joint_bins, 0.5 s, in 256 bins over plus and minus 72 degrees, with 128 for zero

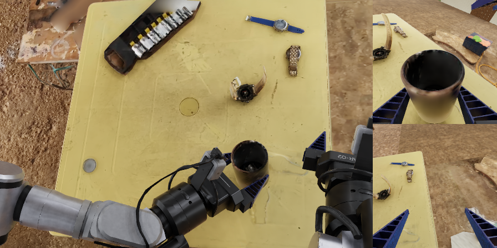R joints 2 -8 2 -120 -14 56 -95, 440 -203 166, 80 16 -57, 18 -98 -2, 103. L joints -26 27 -79 -90 -54 47 -19, 347 -38 68, 79 -45 -40, -41 -89 19, 75. Camera 209 -135 857, 20 32 -93, 40 -89 -22

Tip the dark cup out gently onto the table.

128 128 128 128 128 128 128 255 130 137 132 113 146 133 134 143
